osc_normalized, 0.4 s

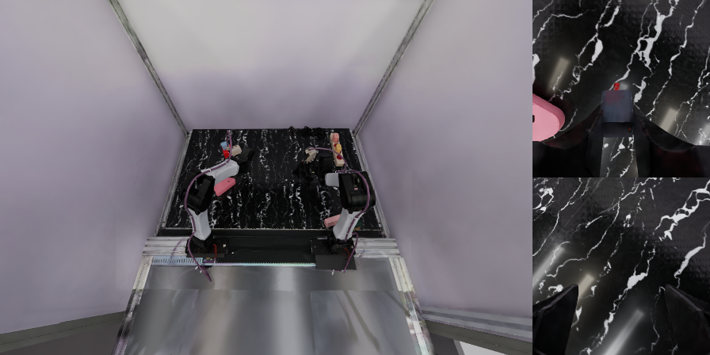R 426 -175 48, 65 60 -47, 61 -78 -16, 86. L 407 158 59, 59 24 -78, 46 -88 8, 27. Camera -168 -2 964, 50 2 -86, 1 -100 -2

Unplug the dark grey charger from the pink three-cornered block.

[0.058, -0.289, 0.002, -0.030, 0.000, -0.209, -0.99, 0.038, -0.085, -0.033, 0.083, -0.121, -0.176, 1.00]
